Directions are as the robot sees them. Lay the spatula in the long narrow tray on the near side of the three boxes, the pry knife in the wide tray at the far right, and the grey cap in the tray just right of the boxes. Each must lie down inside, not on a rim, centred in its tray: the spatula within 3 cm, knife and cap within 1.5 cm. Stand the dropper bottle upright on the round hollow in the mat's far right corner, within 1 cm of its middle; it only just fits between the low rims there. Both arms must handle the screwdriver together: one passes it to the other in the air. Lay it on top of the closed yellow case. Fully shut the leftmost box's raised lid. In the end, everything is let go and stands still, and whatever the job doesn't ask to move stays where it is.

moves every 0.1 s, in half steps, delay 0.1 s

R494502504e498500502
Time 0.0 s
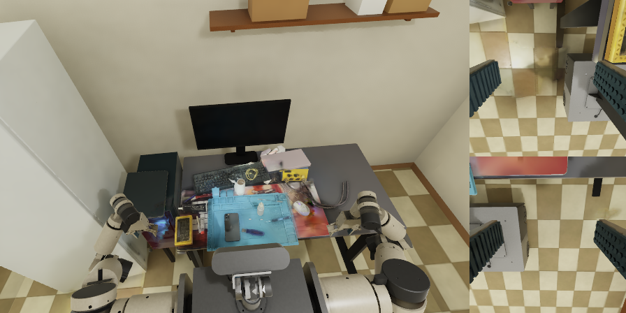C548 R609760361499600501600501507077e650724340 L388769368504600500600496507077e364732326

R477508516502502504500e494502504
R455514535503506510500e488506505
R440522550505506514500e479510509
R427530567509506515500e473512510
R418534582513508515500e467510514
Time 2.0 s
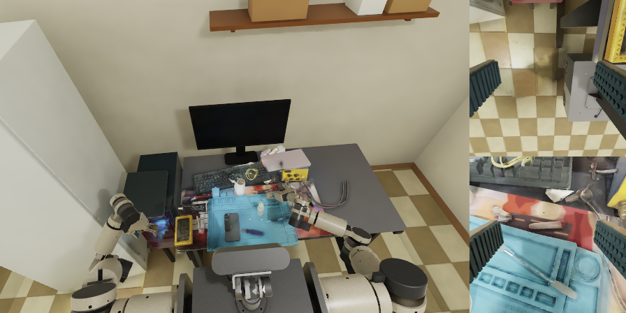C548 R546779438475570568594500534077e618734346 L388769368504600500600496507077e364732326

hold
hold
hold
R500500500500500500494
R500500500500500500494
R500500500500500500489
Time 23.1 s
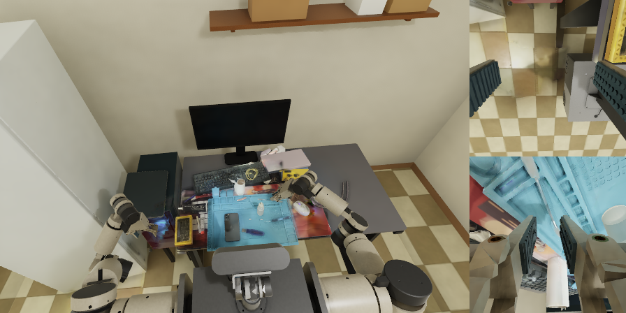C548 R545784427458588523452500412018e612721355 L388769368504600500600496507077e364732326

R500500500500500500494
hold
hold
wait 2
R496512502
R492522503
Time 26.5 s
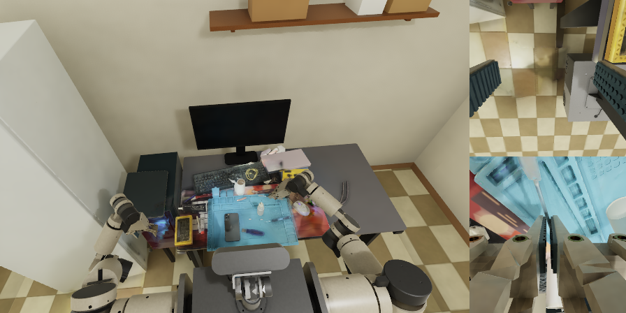C548 R542783429458588523452500412003e605722355 L388769368504600500600496507077e364732326

R500474500
R500474502
R500482502
R500482500e490502499
R500476500e490500499
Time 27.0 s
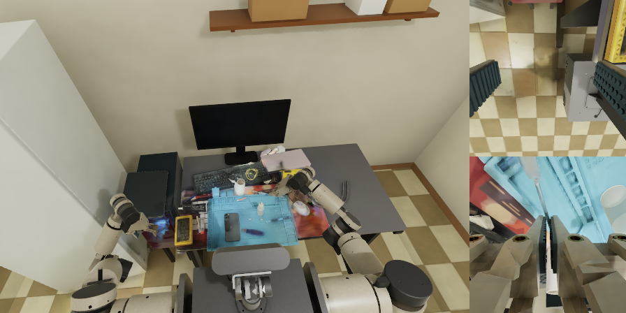C548 R542777429458588523452500412003e606720356 L388769368504600500600496507077e364732326

R496472500
R500472502
R500472502
R500482500
R500494500
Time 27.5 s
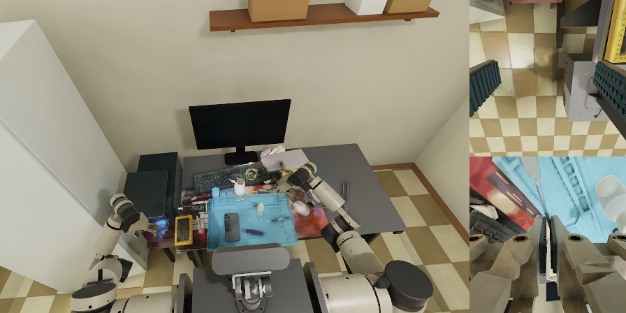C548 R542770429458588523452500412003e605718357 L388769368504600500600496507077e364732326

Re492506497
Re492506497
hold
hold
hold
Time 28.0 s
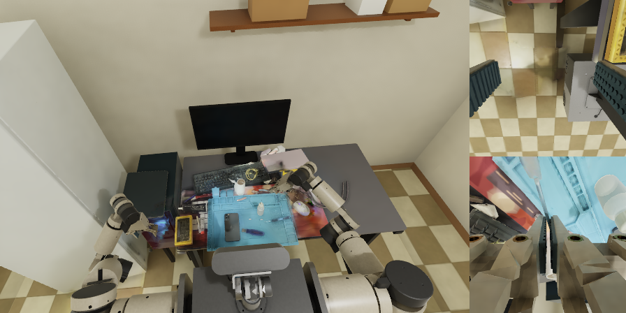C548 R542770429458588523452500412003e604718356 L388769368504600500600496507077e364732326

hold
hold
hold
hold
R493494491500498500500e496502500
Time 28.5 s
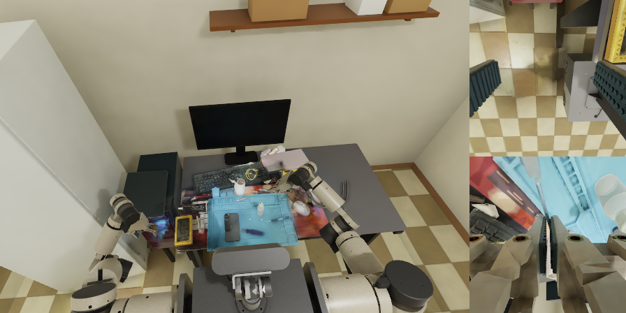C548 R542770429458588523452500412003e603719356 L388769368504600500600496507077e364732326

R476478468500492498500e488504497
R462454441500488496500e480506497
R461434425500488494500e472508494
R472424420505490492500e467510492
R485420425508496495500e467512490
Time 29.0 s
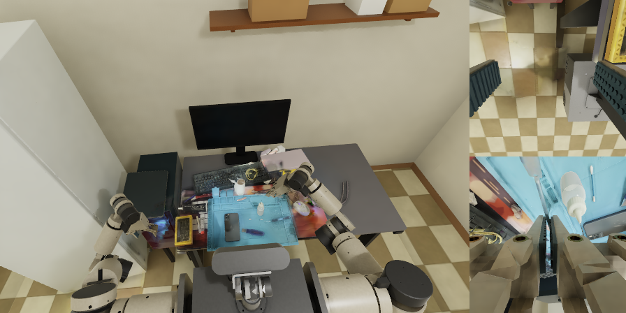C548 R534756412461590520460504408003e598720355 L388769368504600500600496507077e364732326

R501424434508502499500e469512490
R512434447508504501500e473510490
R515450461508506501500e476508492
R512470477506506500500e486504495
R503490492e496502498
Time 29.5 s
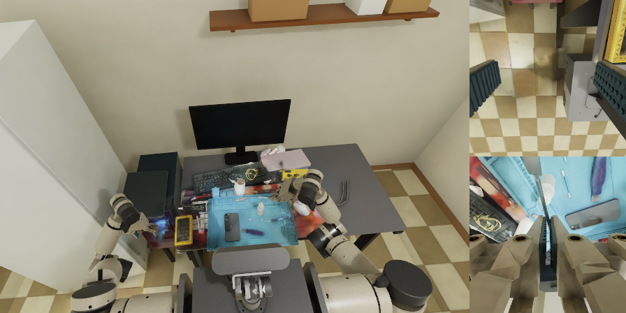C548 R537741399463589528457511410003e592723353 L388769368504600500600496507077e364732326

hold
hold
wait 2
R496502502e500498500
R480510503500496500500e498498500
R460520505502492498500e492496499
